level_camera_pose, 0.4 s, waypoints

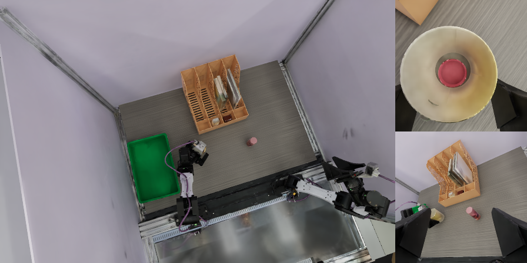R 577 1052 89, -37 6 93, 81 52 28, 89. L 15 1481 184, 50 61 61, 80 -5 -60, 89. Camera 1534, 0 98 20, 100 0 0
R644763272463506593581552528089 L504870296550561561580495440089

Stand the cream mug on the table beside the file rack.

L504866299551556565579499439089
